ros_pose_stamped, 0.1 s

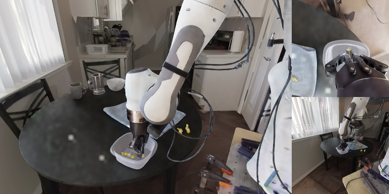R 432 176 40, -2 0 -100, -12 99 0, 14. Camera 139 568 509, 51 -75 -41, -83 -56 0
pose: {position: {x: 0.4324, y: 0.1756, z: 0.0405}, orientation: {x: 0.062, y: -0.998, z: 0.000, w: 0.009}}
gripper: {position: 0.0143}

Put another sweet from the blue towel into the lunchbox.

pose: {position: {x: 0.4473, y: 0.1783, z: 0.0248}, orientation: {x: 0.054, y: -0.999, z: 0.003, w: 0.003}}
gripper: {position: 0.0000}
